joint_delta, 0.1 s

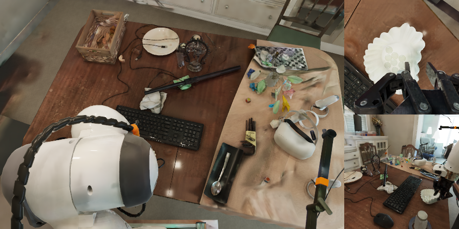R joints 9 8 -6 -164 -78 172 49, 306 62 66, 11 -15 -98, -52 84 -18, 35. Camera 52 -120 1071, 45 0 -89, 1 -100 0

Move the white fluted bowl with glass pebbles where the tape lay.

R505580492557424511585501
